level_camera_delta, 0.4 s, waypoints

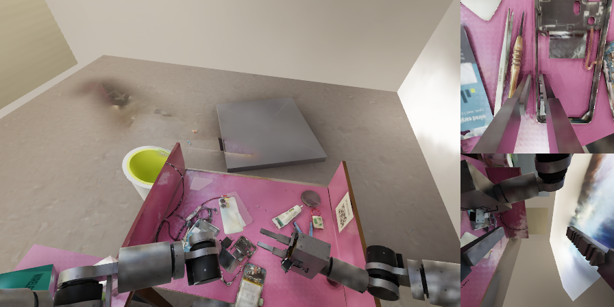R 83 589 236, -91 0 41, 1 -100 0, 78. L -32 831 273, 16 97 18, 75 0 -66, 10. Base. Camera 847, -1 73 68, 100 1 0

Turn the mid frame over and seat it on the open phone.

R500501500500501500500 L500502500500500500499 B499500500
